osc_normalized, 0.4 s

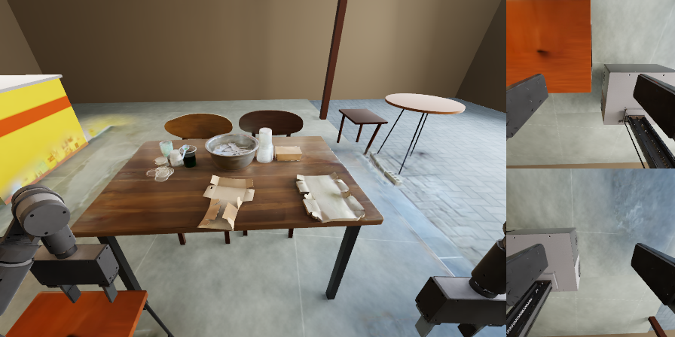R 358 -414 91, -3 0 -100, -2 -100 0, 86. L 435 409 85, -6 -1 -100, 1 -100 1, 86. Base. Head 0 32. Camera 141 1 650, 85 1 -53, 0 -100 -1

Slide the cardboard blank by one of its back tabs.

[0.000, 0.000, 0.000, 0.000, 0.000, 0.000, -1.00, 0.000, 0.000, 0.000, 0.000, 0.000, 0.000, -1.00, 0.125, 0.016, 0.000, 0.000, 0.000]
